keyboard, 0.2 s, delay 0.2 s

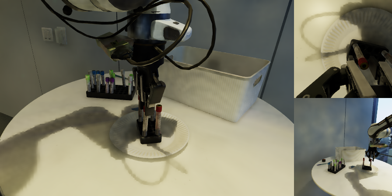R 5 238 437, 1 100 0, -39 0 92, 30. Camera 346, 1 44 90, 100 -3 0

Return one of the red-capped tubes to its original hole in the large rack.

> d4 r18 w11
